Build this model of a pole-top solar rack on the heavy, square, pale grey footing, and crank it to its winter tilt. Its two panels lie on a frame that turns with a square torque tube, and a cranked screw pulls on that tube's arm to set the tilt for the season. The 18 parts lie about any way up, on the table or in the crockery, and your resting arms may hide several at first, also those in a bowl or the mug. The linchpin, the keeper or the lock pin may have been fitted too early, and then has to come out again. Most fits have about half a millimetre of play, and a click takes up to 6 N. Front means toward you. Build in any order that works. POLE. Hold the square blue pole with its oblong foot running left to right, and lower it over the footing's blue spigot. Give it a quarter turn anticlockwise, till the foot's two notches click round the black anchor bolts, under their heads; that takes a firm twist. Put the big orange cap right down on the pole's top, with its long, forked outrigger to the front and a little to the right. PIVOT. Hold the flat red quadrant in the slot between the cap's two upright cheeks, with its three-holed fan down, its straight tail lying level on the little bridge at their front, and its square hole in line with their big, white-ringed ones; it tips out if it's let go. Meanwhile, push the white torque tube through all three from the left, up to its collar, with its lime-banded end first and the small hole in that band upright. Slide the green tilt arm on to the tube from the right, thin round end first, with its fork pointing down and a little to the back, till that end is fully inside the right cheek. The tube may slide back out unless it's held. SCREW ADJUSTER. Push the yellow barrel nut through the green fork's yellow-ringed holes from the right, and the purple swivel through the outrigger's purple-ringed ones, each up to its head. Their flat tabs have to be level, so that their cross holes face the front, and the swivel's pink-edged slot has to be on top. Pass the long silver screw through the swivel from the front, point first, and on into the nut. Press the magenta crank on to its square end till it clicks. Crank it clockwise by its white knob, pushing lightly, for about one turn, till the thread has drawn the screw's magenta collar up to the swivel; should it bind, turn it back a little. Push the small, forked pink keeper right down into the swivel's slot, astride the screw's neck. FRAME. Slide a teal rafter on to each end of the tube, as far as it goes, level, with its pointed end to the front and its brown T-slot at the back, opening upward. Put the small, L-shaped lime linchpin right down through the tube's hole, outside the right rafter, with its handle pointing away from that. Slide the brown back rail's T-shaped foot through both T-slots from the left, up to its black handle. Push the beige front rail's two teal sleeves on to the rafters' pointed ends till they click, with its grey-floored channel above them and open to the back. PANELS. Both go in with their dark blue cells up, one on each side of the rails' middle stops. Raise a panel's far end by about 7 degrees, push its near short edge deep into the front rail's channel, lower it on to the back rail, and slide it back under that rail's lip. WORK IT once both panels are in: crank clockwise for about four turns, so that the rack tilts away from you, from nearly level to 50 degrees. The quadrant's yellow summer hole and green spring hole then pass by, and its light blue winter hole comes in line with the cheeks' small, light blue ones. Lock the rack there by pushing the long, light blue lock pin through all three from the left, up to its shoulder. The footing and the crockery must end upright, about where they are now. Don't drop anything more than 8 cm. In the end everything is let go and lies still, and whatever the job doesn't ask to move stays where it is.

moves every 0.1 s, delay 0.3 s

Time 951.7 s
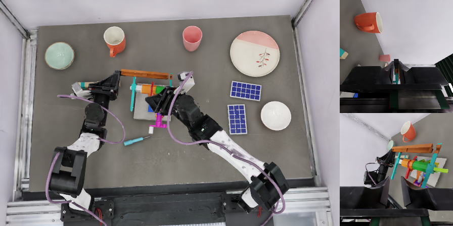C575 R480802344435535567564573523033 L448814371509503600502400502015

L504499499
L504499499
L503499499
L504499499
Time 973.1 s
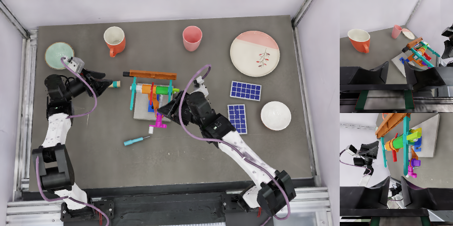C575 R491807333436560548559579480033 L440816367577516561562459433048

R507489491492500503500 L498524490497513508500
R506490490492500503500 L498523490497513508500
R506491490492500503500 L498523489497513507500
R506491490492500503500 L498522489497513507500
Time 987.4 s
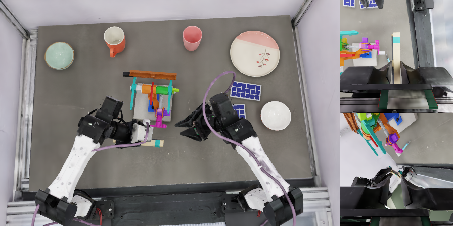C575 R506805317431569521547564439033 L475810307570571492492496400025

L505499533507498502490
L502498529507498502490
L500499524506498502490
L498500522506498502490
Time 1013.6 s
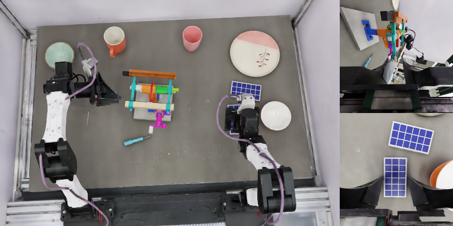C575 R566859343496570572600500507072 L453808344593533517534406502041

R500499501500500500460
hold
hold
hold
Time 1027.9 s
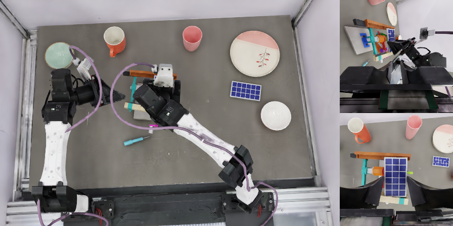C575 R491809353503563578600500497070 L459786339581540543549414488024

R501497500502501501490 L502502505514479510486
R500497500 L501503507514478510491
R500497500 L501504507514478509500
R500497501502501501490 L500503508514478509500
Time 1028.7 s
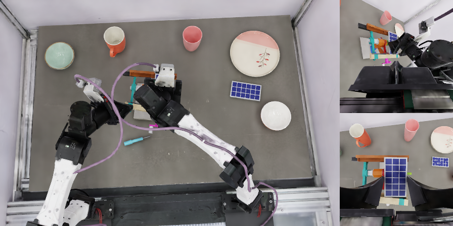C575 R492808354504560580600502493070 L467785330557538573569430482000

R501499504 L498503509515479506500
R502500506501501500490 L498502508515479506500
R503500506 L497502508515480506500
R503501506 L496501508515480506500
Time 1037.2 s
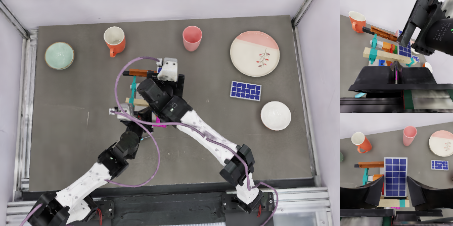C575 R493806359505558581600503492069 L480807337523519595587453488000

L496503505
L496502505
L496503505
L496502505
L496503505
L496503505
L496502505
L496503505
L496503505
R499500500 L496503506
R500499501 L496503507
R500498502 L497504508
R499498502 L497505509
R499498502 L496505509
R499499502 L496505509
L496505508
R499502501 L495505507
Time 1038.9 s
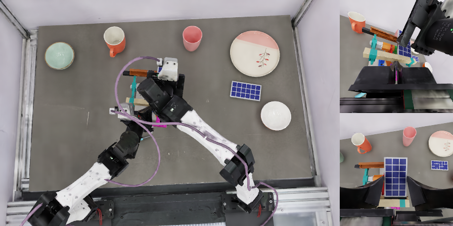C575 R493805360505557582600504492070 L481807337524518595587453487000

R499502501 L495506507499497501500
R499503502 L495506507499497501500
R499503502 L495507506499497501500
R500504502 L495507506499497501500
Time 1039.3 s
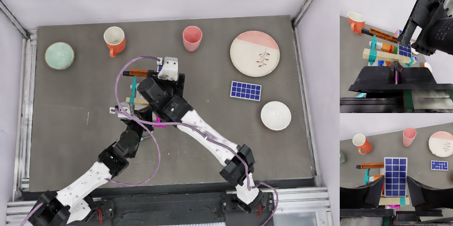C575 R493804359504557582600504492070 L481806337524518595587452487000

R500503502 L495507506499497501500
R500503502 L495506506499497501500
R500502502 L495507506499497501500
R500502502 L495507506499497501500
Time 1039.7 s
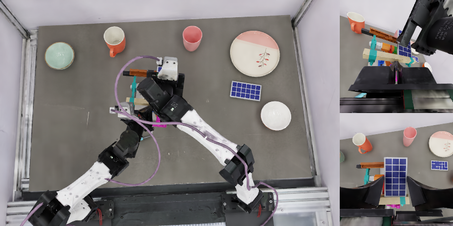C575 R493804359504558581600504492070 L481806338524518595587452487000

R500502502 L495506506499497501500
R500502501 L495507504
L495507502
L495507500
L495508498499498501500
L495508496
L495508494
L495509492
L495509490
L496509488
L496509487498500501500
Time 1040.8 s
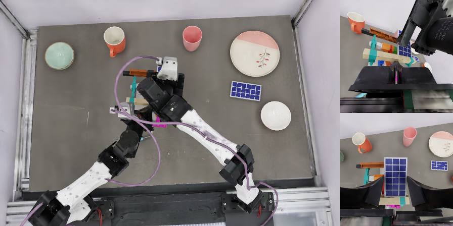C575 R493805359504558581600503493070 L481806337524518595587452487000

L496509486
L496510485
R502499499 L497511486
R501498499 L498513487497500502500
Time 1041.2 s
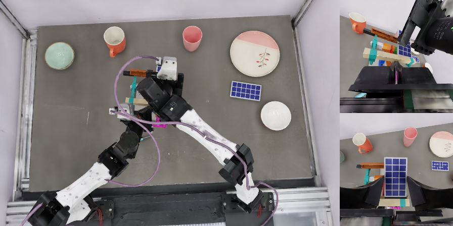C575 R493805360504558582600504493070 L480806337523518596587453488000

R501498499 L498513488497501502500
R501498499 L498513488497501502500
R501498499 L498513488497501502500
R501498499 L498513488497501502500
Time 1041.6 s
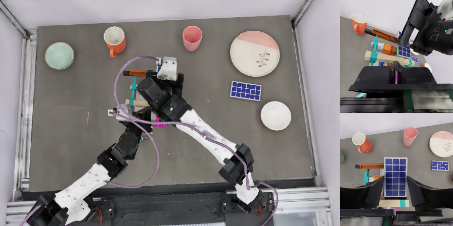C575 R493806360504558582600503493070 L480806336522517596587452488000

R501498499 L499512490497501501500
R501498500 L500509494
R501498500 L500507497
R501498499 L500505499
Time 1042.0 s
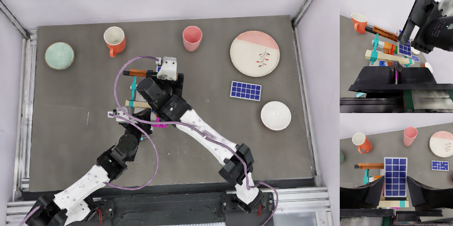C575 R493806360504558582600503493070 L479807334523518596587453488000

R501498499 L500503499
R500498500
R500497500
R500497500
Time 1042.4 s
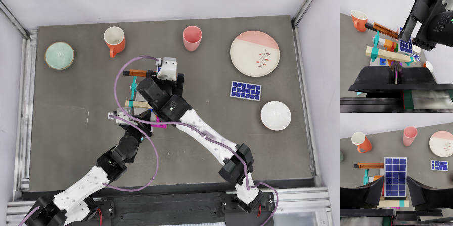C575 R493806360504558581600503493070 L479809333523519595588453489000

R500497501
R500497501
R499500498499500500490
R499502496496499500490
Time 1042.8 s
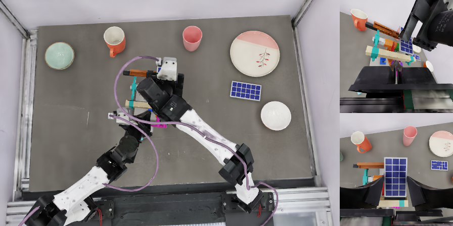C575 R493806359505558581600502493070 L479809333523520595588453489000

R499504495495499499490
R498506496494499500490
R496510496494499499490
R496511498495499500490
R496510499
R498510499
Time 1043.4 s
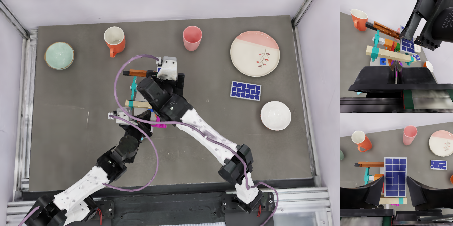C575 R493805358504561579600502494070 L479809333523520595588453489000

R498510499
R498510499
R498509499
R499509500
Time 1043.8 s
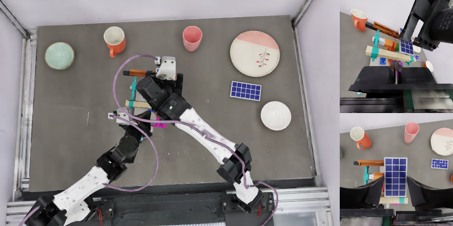C575 R492806358503562578600502494070 L479809333523520595588453489000

R499509500
R499509500
R498509499
R498506500
R498502501
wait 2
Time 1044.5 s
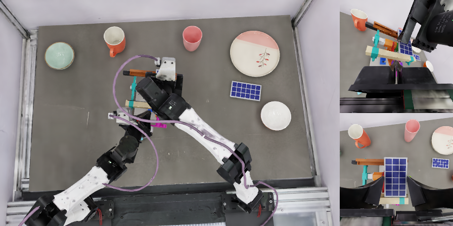C575 R492808357503563577600501494070 L479809333523520595588453489000

hold
hold
R500501499
R500502497499501499490
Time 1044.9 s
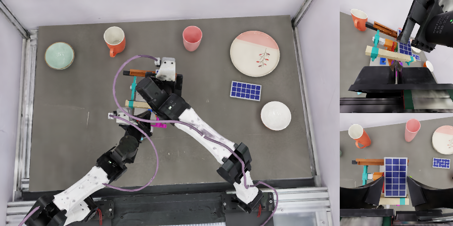C575 R492808358503563577600502494070 L479809333523520595588453489000

R500503496
R501503496
R502503496
R502502495498500498490
R502502495
R502502495
R502502496
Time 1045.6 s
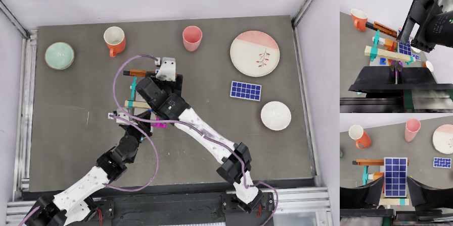C575 R492808358503563577600503493070 L479809333523520595588453489000

R502502496
R501502496
R501501496
R500500497
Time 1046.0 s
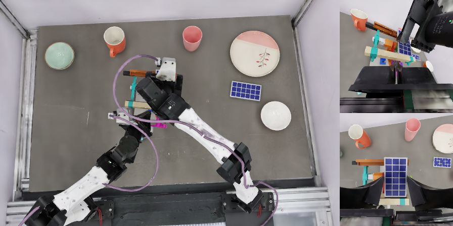C575 R492808358503564577600503493070 L479809333523520595588453489000

R500499497
R500499498
hold
hold
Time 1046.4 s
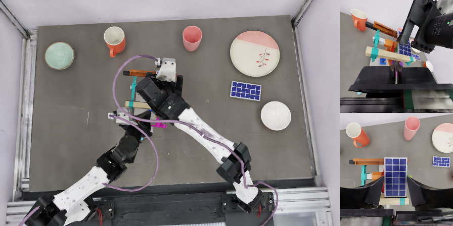C575 R492809357504565576600501493070 L479809333523520595588453489000

hold
hold
hold
R499497500503500500490
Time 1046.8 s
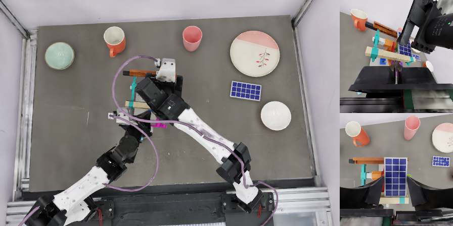C575 R492809356504565576600501493070 L479809333523520595588453489000

R498495500505499501490
R498496498504499500490
R500497498504500500490
R501497497
R502497497
R502497496
R501497495
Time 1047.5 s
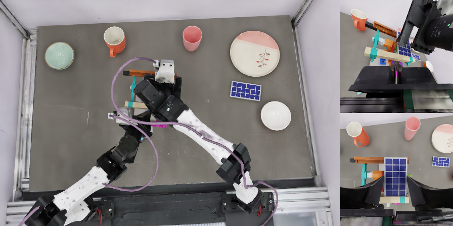C575 R492809356505563577600500494070 L479809333523520595588453489000

R502497495
R502497496
R502497496
R502497496
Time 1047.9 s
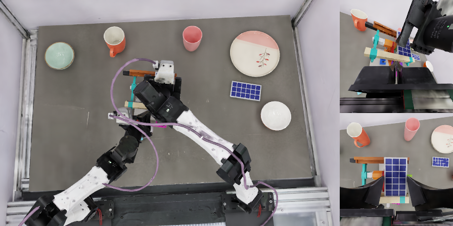C575 R491809356505562578600500493070 L479809333523520595588453489000

R502497496
R502497497
R502497498
R501497500
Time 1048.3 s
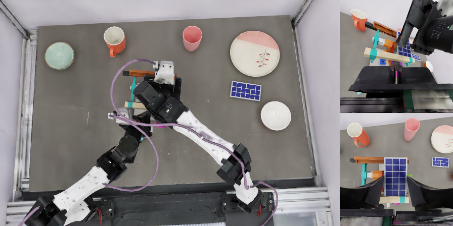C575 R492809355505562578600500494070 L479809333523520595588453489000

R501497501
R500497501
R500497501
R500497501
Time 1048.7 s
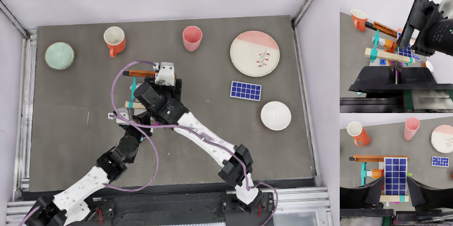C575 R492809354504562578600500494070 L479809333523520595588453489000

R500497501
R500497501
R500498501
R500498501
R500498501
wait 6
R499499500
R499499499
R499500497
R499501495
R500503494498499501490
R500506494495499500490
R499508495494499500490
R500510496493500500490
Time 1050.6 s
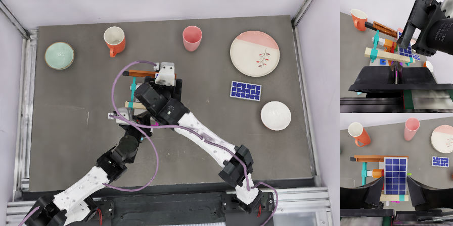C575 R492808354504562578600501494070 L479809333523520595588453489000

R500509499493501500490
R498509502494501500490
R498511501494501499490
R497513500495500499490
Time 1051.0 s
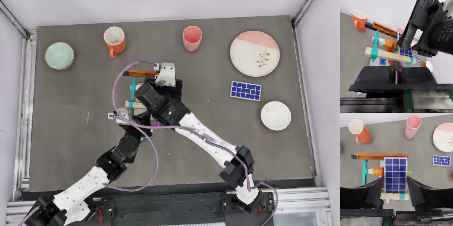C575 R492808353502564577600503496070 L479809333523520595588453489000

R497514499495500499490
R497513500496500498490
R497513499496500498490
R497513499496500498490
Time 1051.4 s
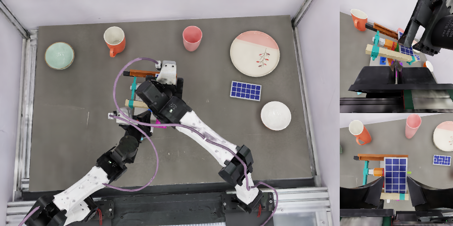C575 R492807353501566575600504495070 L479809333523520595588453489000

R498512500497501498490
R499509500
R500505500
R501502500
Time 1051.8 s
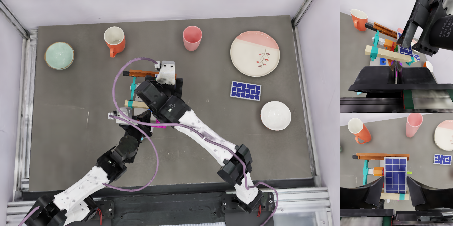C575 R491809353502567574600503495070 L479809333523520595588453489000

R502502500
R502502501
R502502500
R501502500
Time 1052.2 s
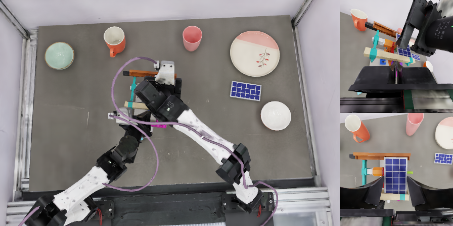C575 R491810353503568573600502494070 L479809333523520595588453489000

R501502500
R502502500
R502502501
R501502500
R501502500
R502502500
R503502501500502500490
R503502500
R503502500
R502504499499501500490
R502505499
R501504499
R501504499498500500490
R500503499
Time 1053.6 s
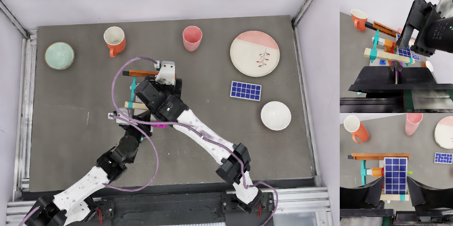C575 R492810353503568573600502493070 L479809333523520595588453489000

R499503499
R499503499
R499503499
R499503499
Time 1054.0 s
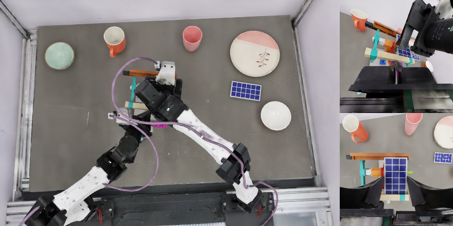C575 R492811353504568573600502493070 L479809333523520595588453489000

R499502499
R499502499
R499502499
R499502499
R499502499
R499502499
R499502499
R499502499
R498502500501500501490
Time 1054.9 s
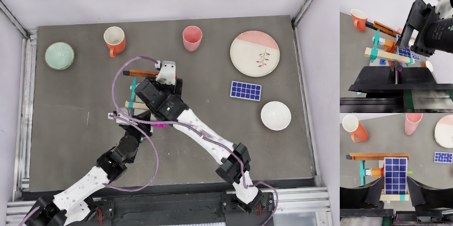C575 R492811353504569573600502492070 L479809333523520595588453489000

R497503502503500502490
R499503502502500502490
R500504502
R499504504
R499504505
R499504506
R499504507
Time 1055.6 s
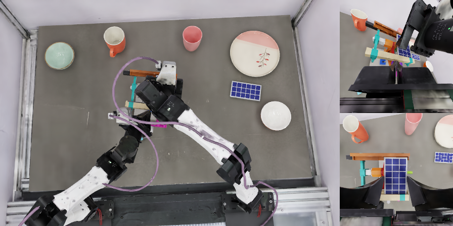C575 R492811353504568573600503492070 L479809333523520595588453489000

R499504507
R499504507
R499504507
R499504507
R499504507
R499504507
R499503507
R499504507
R499504507
R499504507
R499503507
R499504507
R499503507
R499503507
R499502507
R499502507
R499501508
R499501508
R499500508
R499500508
R499500507
R498500507
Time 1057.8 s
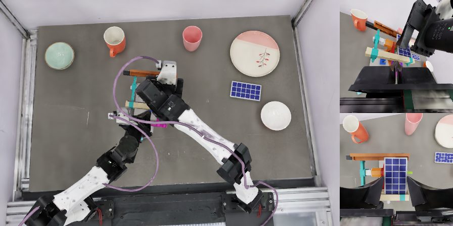C575 R492811354503568573600503492070 L479809333523520595588453489000

R498500507
R498500507
R498500506
R498500504
R498500503
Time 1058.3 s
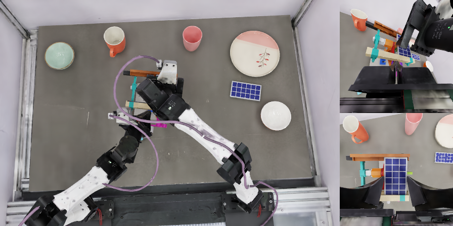C575 R492811354503569573600504492070 L479809333523520595588453489000

R498500503
R498500503
R498500502
R498500502
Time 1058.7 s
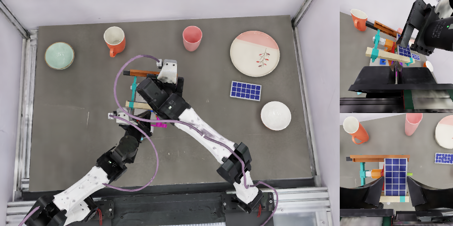C575 R492811355503568573600504493070 L479809333523520595588453489000

R498500502
R498500502
R499500501
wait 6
R499501501501500500514
R499501501501500500512
R499501501500501500512
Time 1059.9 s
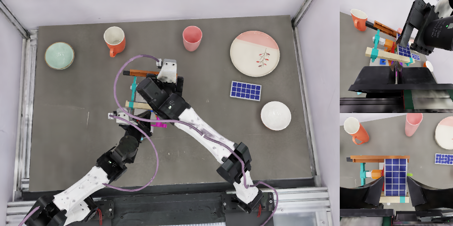C575 R492811355503568573600504493070 L479809333523520595588453489000

R503497497
R504495495
R504495495
R504495495
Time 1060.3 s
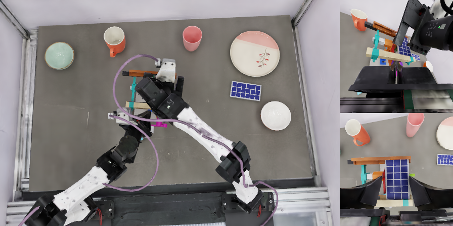C575 R491812357502567574600505492081 L479809333523520595588453489000

R504496495
R504496496
R503496496
R502496497
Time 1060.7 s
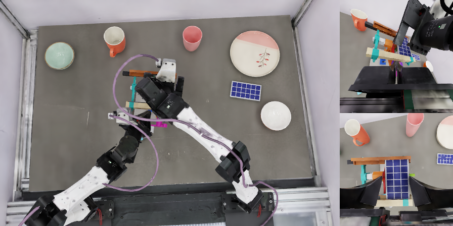C575 R491812356503567574600505491081 L479809333523520595588453489000

R501495498
R500494501
R499495502
R499495502
